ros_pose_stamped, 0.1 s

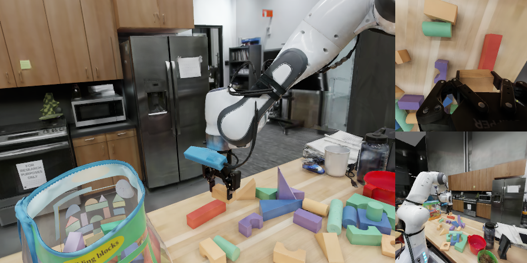R 573 200 108, 1 3 -100, 98 18 2, 70. Camera 32 635 531, 80 -53 -28, -57 -82 -7
pose: {position: {x: 0.5733, y: 0.1999, z: 0.1084}, orientation: {x: -0.641, y: -0.767, z: -0.017, w: 0.004}}
gripper: {position: 0.0703}

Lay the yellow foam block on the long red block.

pose: {position: {x: 0.6029, y: 0.2123, z: 0.1034}, orientation: {x: -0.641, y: -0.768, z: 0.000, w: -0.003}}
gripper: {position: 0.0299}
